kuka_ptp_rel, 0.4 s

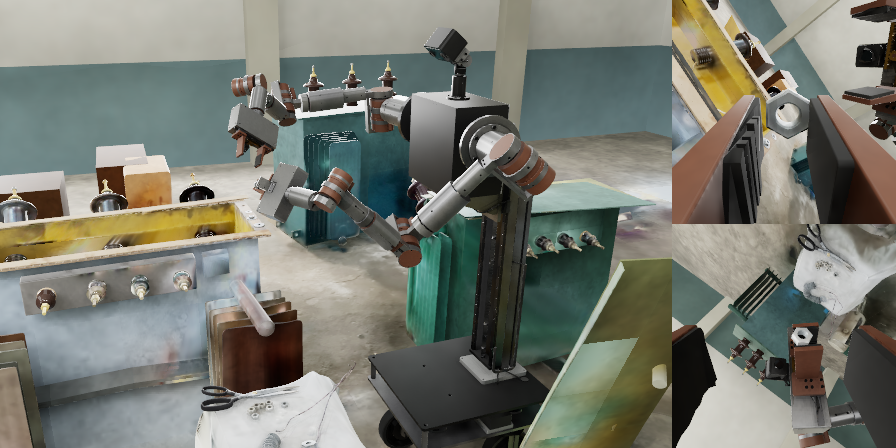R joints -6 73 41 -62 79 71 118, 613 -2 534, 32 71 -63, -81 -14 -57, 56. L joints -129 -106 79 -99 -52 83 -8, 606 96 475, 32 -94 -8, -55 -25 80, 18. Camera 986 1739 978, -32 -88 -34, -94 34 0

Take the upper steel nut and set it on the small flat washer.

R: GRIP(56.5)
L: PTP_REL {A1 0.82, A2 -3.42, A3 5.52, A4 0.43, A5 -1.74, A6 -11.68, A7 -2.37}
L: GRIP(14.1)
